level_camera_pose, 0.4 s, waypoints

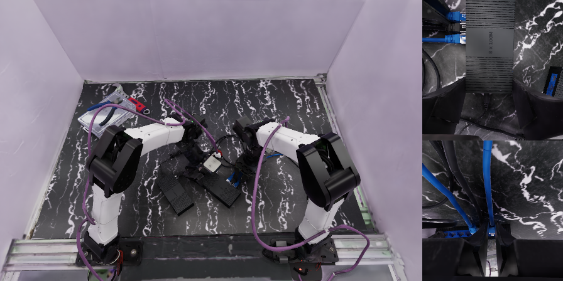R 105 819 355, -5 99 -9, 73 -3 -69, 9. L -15 815 361, 57 67 -47, -63 -1 -77, 65. Camera 843, 0 84 53, 100 0 0
R526705339495599491573497431009 L496704340557567453437499423065

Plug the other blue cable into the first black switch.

R527704340495599491573498431024 L496704341555569454438498422040
